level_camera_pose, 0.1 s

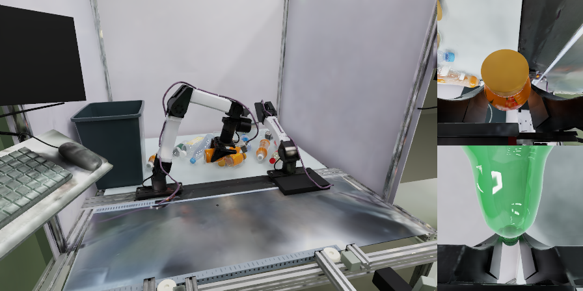R 128 556 1784, -9 40 91, 7 92 -39, 28. L -34 483 1076, -27 96 3, 18 8 -98, 63. Camera 608, -1 37 93, 100 2 0
R532639696491540591507592461028 L492621519473596503518508402063

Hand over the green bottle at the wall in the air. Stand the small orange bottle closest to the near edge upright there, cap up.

R532627696491532594505595468000 L492617519476597505518510402023
